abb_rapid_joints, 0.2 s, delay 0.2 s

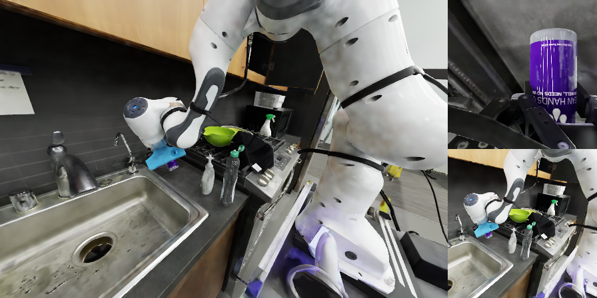R joints 22 35 -4 -111 -65 140 91, 640 113 49, 40 -51 -76, 39 85 -37, 47. Camera 73 444 382, 55 -74 -38, -77 -63 13
MoveAbsJ [22.5,34.6,-3.6,-111.3,-64.8,140.5,91.3], vmax, fine, tool0;
g_MoveTo 47.2;

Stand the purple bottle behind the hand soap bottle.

MoveAbsJ [36.6,33.3,-10.2,-120.8,-74.9,122.0,139.8], vmax, fine, tool0;
g_MoveTo 7.6;
